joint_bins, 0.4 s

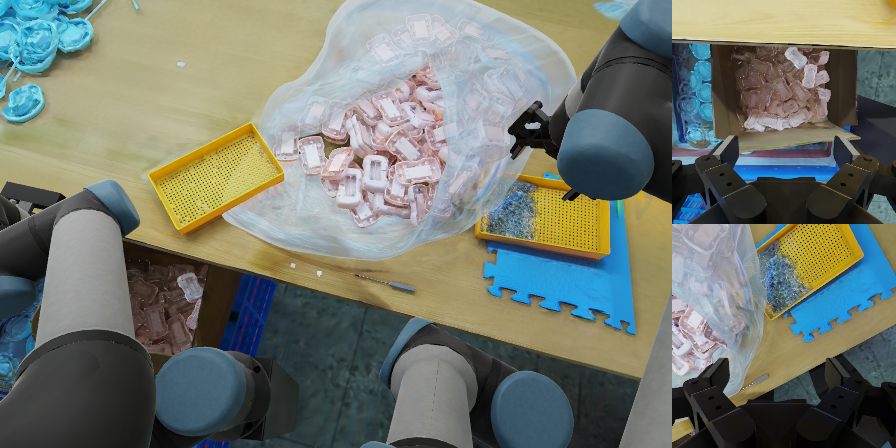R joints -205 -117 116 -89 -90 17, 328 -234 308, -1 1 -100, -67 -75 0, 85. L joints -143 -100 138 -128 -90 45, 193 536 101, 0 -1 -100, -15 -99 1, 85. Camera -25 42 936, 37 2 -93, 8 -100 1

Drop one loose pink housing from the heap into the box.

done
